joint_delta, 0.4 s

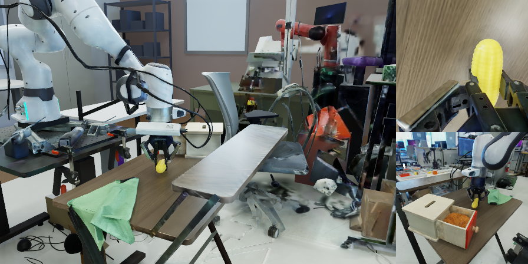R joints -20 53 24 -99 -32 145 -99, 634 39 26, -2 2 -100, -86 -52 1, 28. Camera 1297 -723 418, -54 80 -26, 83 56 0

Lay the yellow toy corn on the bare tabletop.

R514520487520482511517531
